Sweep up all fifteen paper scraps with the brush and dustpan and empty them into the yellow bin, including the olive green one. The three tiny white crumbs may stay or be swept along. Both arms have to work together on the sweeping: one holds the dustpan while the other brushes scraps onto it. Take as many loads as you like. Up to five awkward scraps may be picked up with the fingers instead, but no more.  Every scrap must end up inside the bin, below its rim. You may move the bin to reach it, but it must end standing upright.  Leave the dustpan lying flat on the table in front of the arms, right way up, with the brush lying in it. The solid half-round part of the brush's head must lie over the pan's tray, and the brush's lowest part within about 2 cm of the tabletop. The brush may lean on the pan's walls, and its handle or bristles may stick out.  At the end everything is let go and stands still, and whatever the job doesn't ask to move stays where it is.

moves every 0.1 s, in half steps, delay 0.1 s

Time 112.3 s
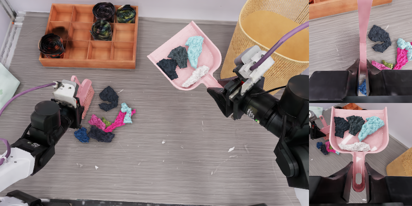C566 R541631321440528575576493564025 L448701335524548584597497475010

R632478570465590507490 L488524486499482504492
R645500580460594507490 L517522480499482504492
R653516586456596509490 L544512478500484503492
R659540588454598511490 L562508476502486501492
R664552584453600513490 L565504476502488501492
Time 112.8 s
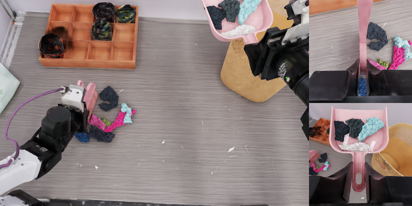C566 R559613336473529592596502528025 L454703332521548585597499477010

R660566579454598518490 L567506477499488502491
R656568576456598522490 L567506477498488503491
R616576559459584542490 L567506477498488503491
R578582543460572560490 L565508476496488505492
R534580515465560584490 L562508476496490505491
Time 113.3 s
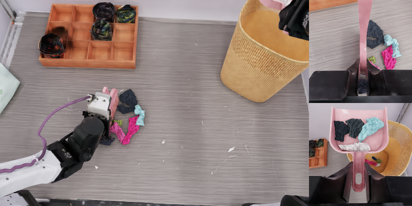C566 R581613355508540591597519483025 L472703327522547585597498476010

R505570496472552599490 L562508476497490508492
R490564487473548607490 L562508476497492508492
R484558488472546609490 L564506478498494509492
R485552496469546609490 L550504483498498509491
R488552503466546609490 L534502488500500507491
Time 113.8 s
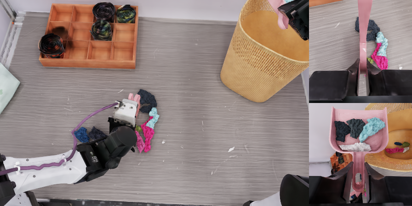C566 R580616357501549587567564463025 L491703322525548584596497473010

R492554507462546609490 L508502496500496507491
R496556509460544607490 L492502501500494507492
R503552510460542597490 L467512501496496515492
R509552512460538587490 L447518498493498522491
R514556511460532570490 L440484498492498524491
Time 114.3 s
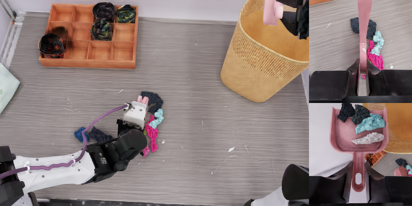C566 R577615359486552585518585451025 L495703321526548583596497472010

R520560513463528557490 L434450496491500526492
R523564509467524535490 L433428503494500518491
R526564505469520519490 L445412514500500507491
R525566503470516510490 L454430518503498502491
R523566502471516506490 L460454517503496502491
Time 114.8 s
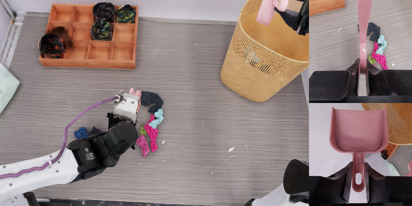C566 R577615361478551583488583445025 L489691322525549583596498472010

R523568502472514504490 L470480510501496506491
R523566499472514504490 L478492506500498507491
R523566499472514504490 L481494506500498507491
R523566499473514503490 L482492504500498507491
R523564499473514503490 L484492505501498506491
